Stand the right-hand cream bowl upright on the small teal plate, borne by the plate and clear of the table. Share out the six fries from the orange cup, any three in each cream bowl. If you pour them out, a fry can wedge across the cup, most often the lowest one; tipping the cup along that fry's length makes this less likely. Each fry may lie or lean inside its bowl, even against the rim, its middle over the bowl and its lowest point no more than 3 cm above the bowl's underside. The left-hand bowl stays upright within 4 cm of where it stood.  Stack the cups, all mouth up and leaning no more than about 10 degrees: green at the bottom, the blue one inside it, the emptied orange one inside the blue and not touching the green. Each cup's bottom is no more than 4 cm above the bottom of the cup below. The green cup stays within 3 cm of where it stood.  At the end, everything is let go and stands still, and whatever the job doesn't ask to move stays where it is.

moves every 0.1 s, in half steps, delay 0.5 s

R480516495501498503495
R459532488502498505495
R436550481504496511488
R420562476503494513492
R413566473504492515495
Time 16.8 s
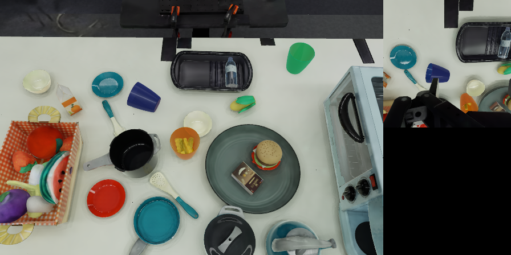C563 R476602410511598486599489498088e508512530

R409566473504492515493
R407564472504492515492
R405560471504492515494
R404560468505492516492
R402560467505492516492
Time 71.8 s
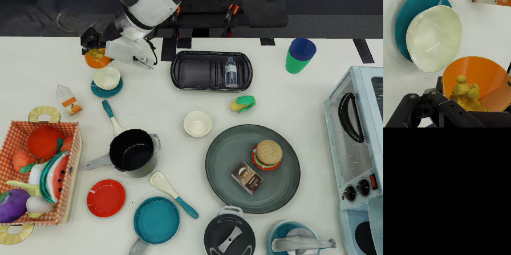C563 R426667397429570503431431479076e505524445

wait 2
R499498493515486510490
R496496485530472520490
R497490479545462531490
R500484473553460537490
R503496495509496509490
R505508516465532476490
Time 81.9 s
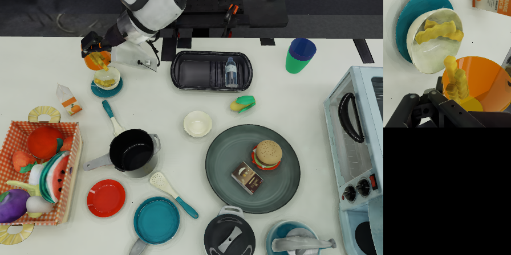C563 R426666395425567501436429469076e506524444

hold
hold
hold
hold
hold
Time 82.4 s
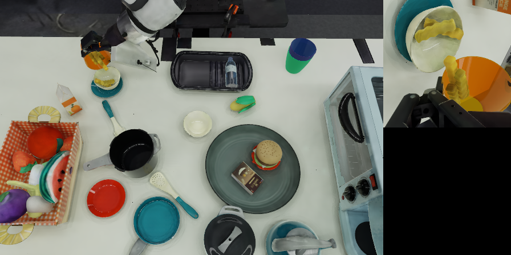C563 R426666396425566502437429469076e505524444

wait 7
R499496488522484515490
R499490479543468530490
R504486473553464542490
R512488468553464546490
R509504487508492511490
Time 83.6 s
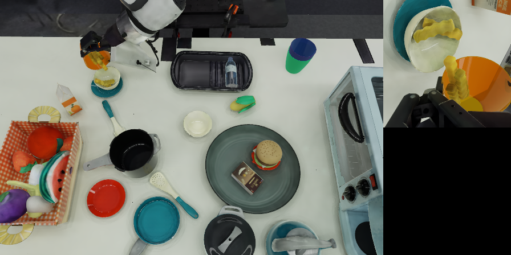C563 R426666396425566502437429468076e506525444

R501520507462522472490
R488514514457526465490
R484502514467520472490
R491490509480510486490
R508492502487504491490
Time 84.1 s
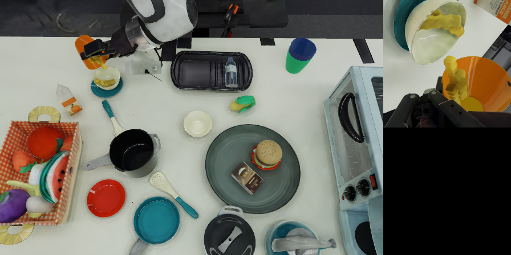C563 R426664393415552504456431443076e509527441

R516498499489502495490
R517500502491500496490
R513498504493500496490
R509496504
R503494504
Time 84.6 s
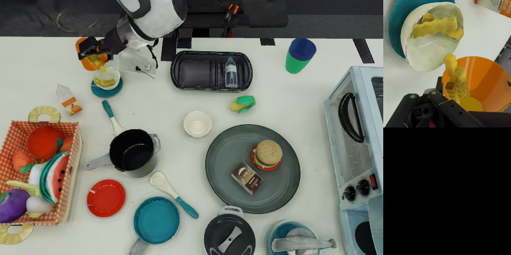C563 R423666395421561504443430458076e506527442

R499494502
R498496499
hold
hold
hold
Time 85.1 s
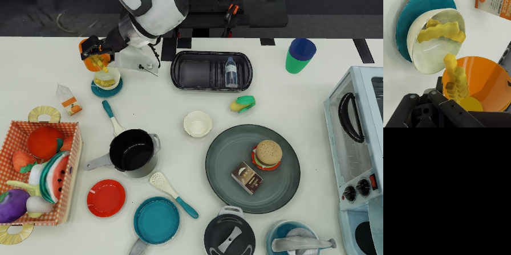C563 R426667395423564502441429461076e506526443

hold
R498494490522486518490
R499486479541472534490
R504484475555468547490
R508488470557468551490
R502508487513494513490
R490524506471520472490
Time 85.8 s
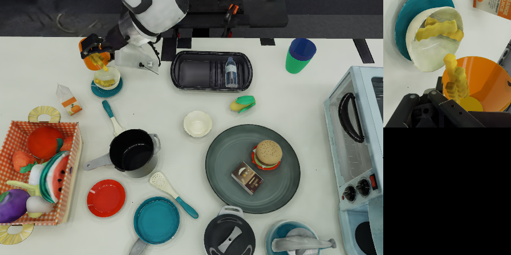C563 R426666395423563502441429461076e507525443

R478524518457532461490
R473512522457534461490
R480500517472524475490
R496498507485514486490
R507500504492508494490
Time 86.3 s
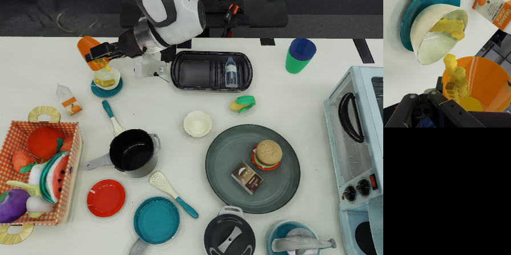C563 R429664392413549500461430440076e513528440

R508504502496504496490
R508506502
R506504501
R504502502
hold
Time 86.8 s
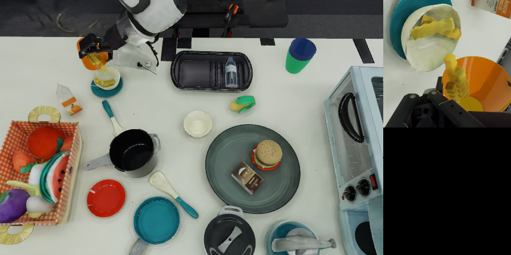C563 R424665395423563502441429461076e506525443

hold
hold
hold
hold
hold
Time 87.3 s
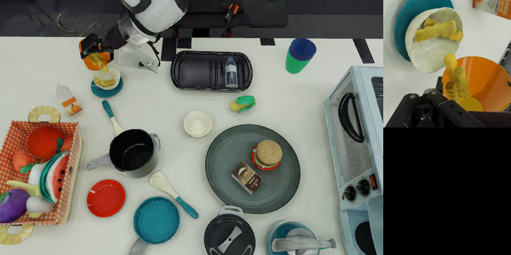C563 R426666395423564501440429463076e506525444

hold
hold
hold
hold
R500496504496506498490
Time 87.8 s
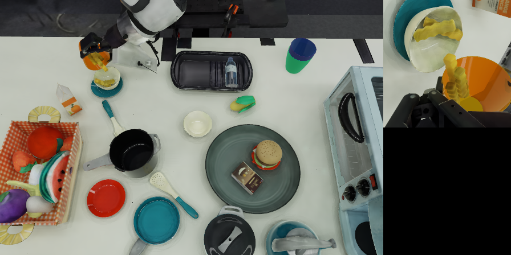C563 R425666395424565502439429464076e505524444

R501490507490512493490
R504482515479522488490
R505476518470530483490
R513468518461538483490
R522464513456544485490
R548462488459554493490
R574462463462562501490
R590464444465570507490
R599468431470574512490
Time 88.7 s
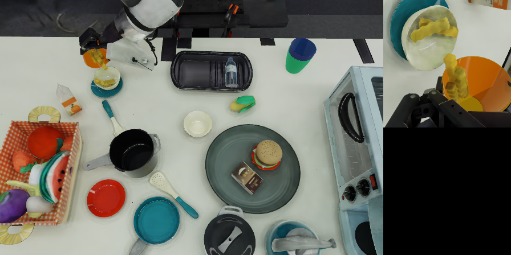C563 R426664397428569504432430477076e504522447

R592476427471578510490
R579482427470580507490
R564490429466582505490
R556498432466584505490
R555504434466586505490
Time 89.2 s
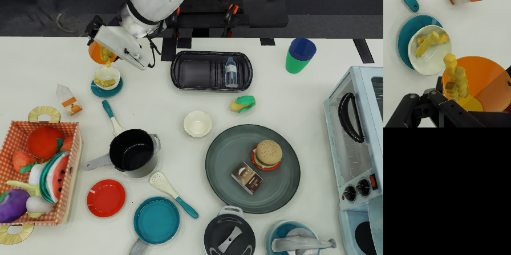C563 R436657394434574513428433519076e505518454

R559508431468588506490
R562510430471590504490
R564512429474590503490
R565514427477592502490
R564516429479592498490
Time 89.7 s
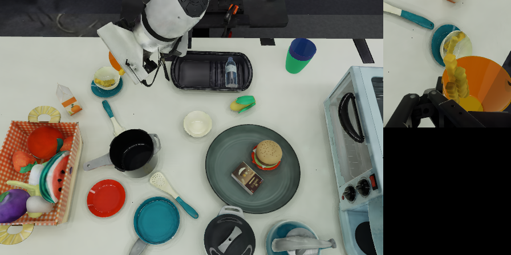C563 R453652383447580527448444564076e509519451

R562518428481594497490
R562520428485594495490
R564522429490594493490
R566524430493594492490
R569526429497594487490
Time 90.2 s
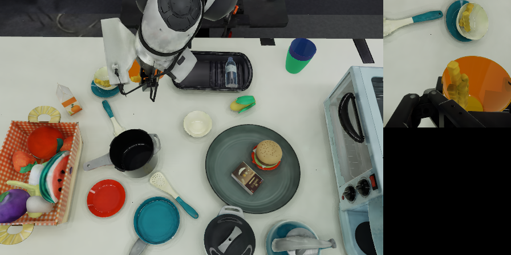C563 R467651373468588535489460591076e511523445

R569528429499592484490
R568530431503590481490
R567532433505588480490
R568536435509586478490
R570538436512584475490
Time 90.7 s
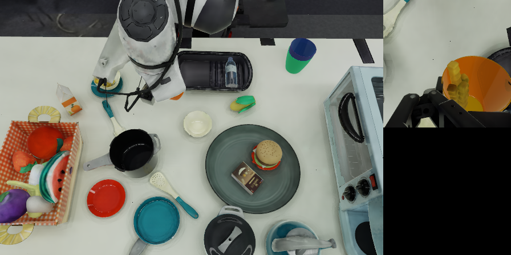C563 R481651362498594534538469587076e509528440

R569542438517580470490
R566544439518576469490
R565546441517574466490
R563550444516570463490
R553560452503560462490
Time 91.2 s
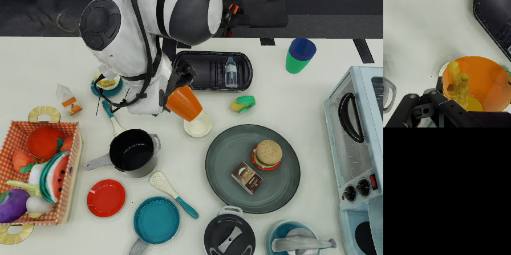C563 R494652350530592523572462558076e505533436

R542570461491552464490
R525574481485536472490
R513572502480520481490
R504562509485510490490
R502550510489504495490
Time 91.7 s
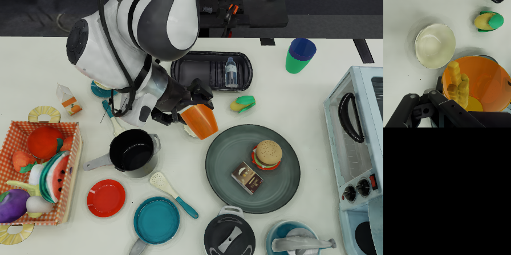C563 R507655340560580506577440521076e501537432

R503540508
R504536506
R506534505
R506534505505502503490
R504532504
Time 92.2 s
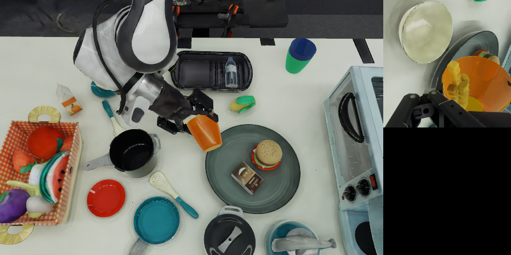C563 R511662336572567485569430516076e496540431

R503524504
R500514500
R499504497
R500498496
R501494494
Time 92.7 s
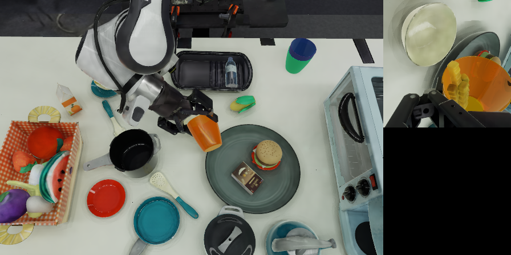C563 R511664337573567484569429517076e495540431

R501494494
R500496496
hold
hold
hold
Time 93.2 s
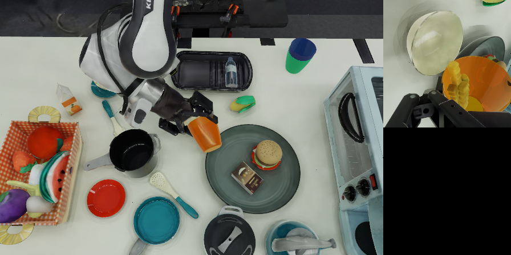C563 R511667338572567484569429516076e495542430

hold
hold
hold
hold
hold
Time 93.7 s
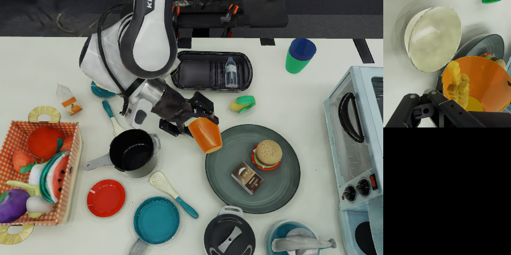C563 R512666337572567484569429516076e495542430

R500490509468500488490
R500482518438502476490
R496480527423500471490
R487478540422500472490
R493486528479500494490
R504492509526498511490
R521492490544496520490
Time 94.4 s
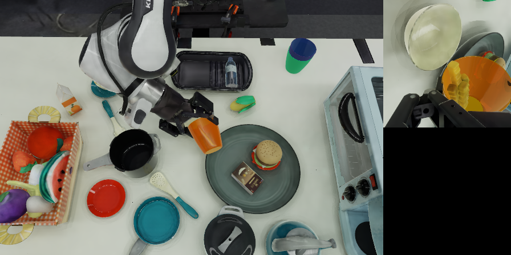C563 R512666336574565480568429519076e494542431

R527490482541496520490
R520490483531498518490
R504498496519498512490
R491502504510498507490
R485504508504500504490
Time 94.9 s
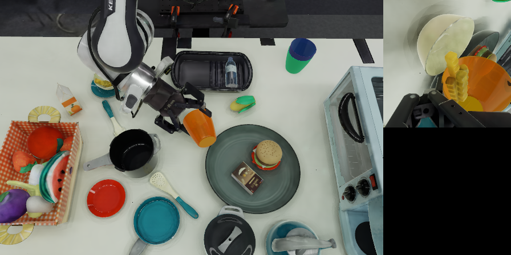C563 R509667340578553468562428531076e488542433

R487504509
R492502507
R496502507
R497500505
R497500505
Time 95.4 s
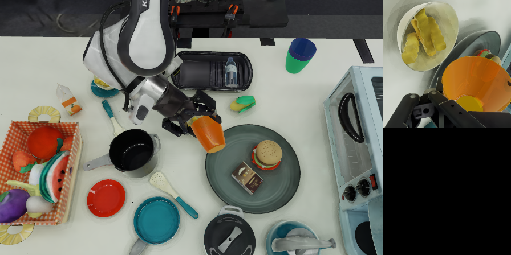C563 R513666336574563478567429521076e494541431

hold
hold
hold
R501496503
R502496501
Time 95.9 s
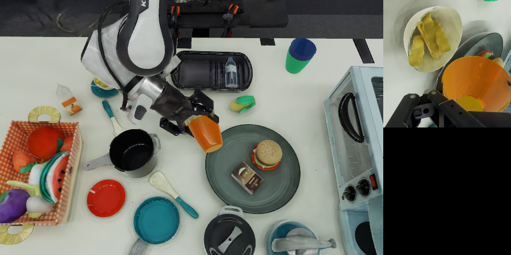C563 R512666337573565479568429520076e494541431

R502496501
hold
hold
hold
hold
hold
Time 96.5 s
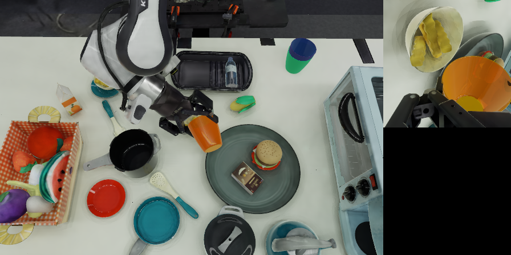C563 R512666337573565479568429520076e494541431

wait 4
R504476496509500504490
R511452492519500507490
R532438498530504515490
R556434503538508519490
R578446519542510523490
R588464535545512527490
R564486534534510521490
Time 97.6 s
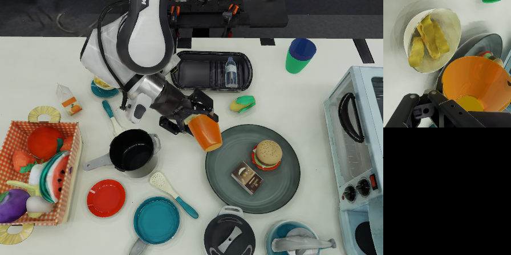C563 R512665338573566480569430518076e494539432

R560492541534510521490
R556494544536510522490
R540496536531508518490
R553490537533506519490
R562486542538506519490
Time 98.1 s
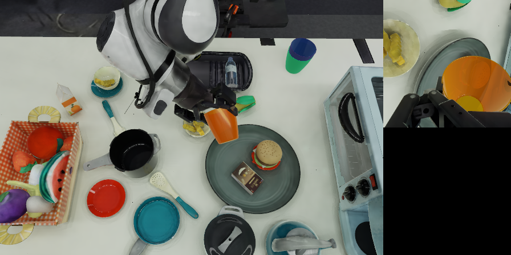C563 R523654339564577494577436499076e503533436

R551486537533504514490
R560482537538504514490
R564480536541502516490
R550484529536502513490
R560484528538500514490
